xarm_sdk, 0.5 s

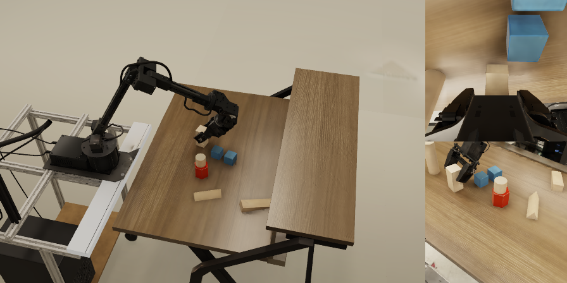R 274 139 48, -57 18 -81, -28 -96 -2, 50. Camera 548 -877 1057, -17 69 -70, 97 23 0
arm.set_servo_cartesian([274.0, 138.8, 47.9, -178.6, 36.3, -15.1])
arm.set_gripper_position(840)

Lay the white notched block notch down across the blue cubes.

arm.set_servo_cartesian([269.2, 140.1, 53.0, -179.4, 15.9, -15.1])
arm.set_gripper_position(850)
